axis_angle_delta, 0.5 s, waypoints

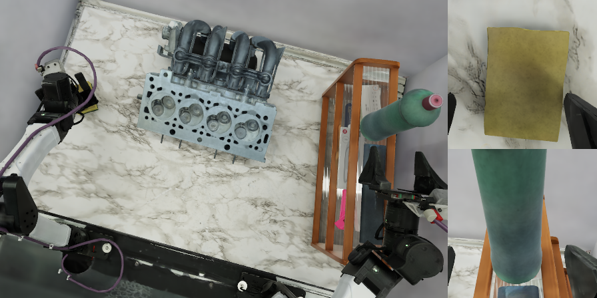R 413 -413 412, 98 15 14, 15 -99 -2, 87. L 423 439 58, 53 43 -73, 62 -78 -2, 87. Camera 249 -94 1072, 13 4 -99, 25 -97 0

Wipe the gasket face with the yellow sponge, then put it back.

right position: 0.0 0.0 0.0; rotation: 0.22 0.90 0.38 0.1; gripper: 8.7
left position: -0.9 -1.1 4.2; rotation: -0.09 -0.71 -0.70 0.9; gripper: 8.7
